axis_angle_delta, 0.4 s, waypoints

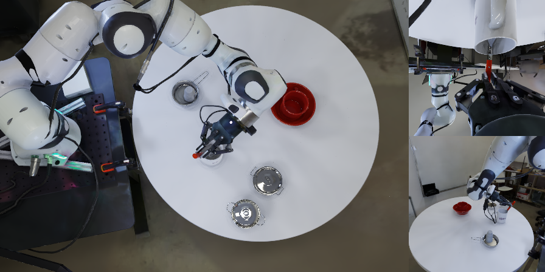R 441 -130 158, -80 -44 -41, 48 -88 1, 16. Camera 399 -397 1415, 5 25 -97, 98 -19 0

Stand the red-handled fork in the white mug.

position: 0.2 -0.1 -0.7; rotation: 0.33 0.44 -0.84 0.7; gripper: 2.8
